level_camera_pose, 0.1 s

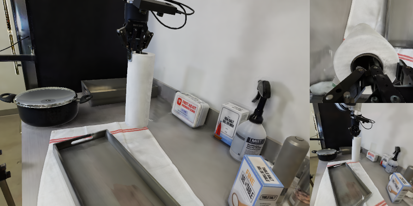R -61 106 632, 0 100 0, -78 0 -63, 26. Camera 448, 4 39 92, 100 -9 0
R485526408500600500422500437026

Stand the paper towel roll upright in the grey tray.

R484526408500600499422500437000
